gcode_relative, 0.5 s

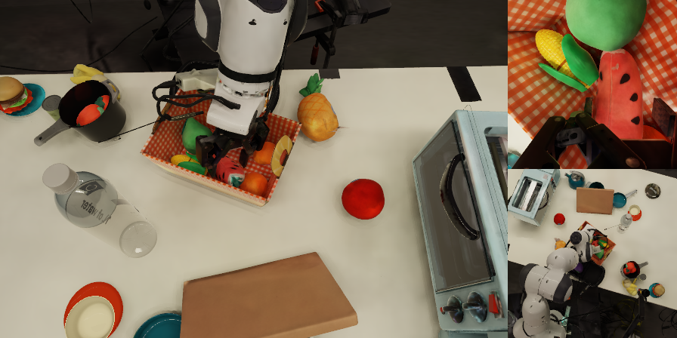R 503 -309 41, 14 -29 -95, -10 95 -31, 67. Camera 806 -366 631, -42 16 -89, 38 92 -2

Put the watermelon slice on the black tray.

G91 G1 X0.4 Y0.0 Z0.2 A0.0 B0.0 C0.0 S68.2
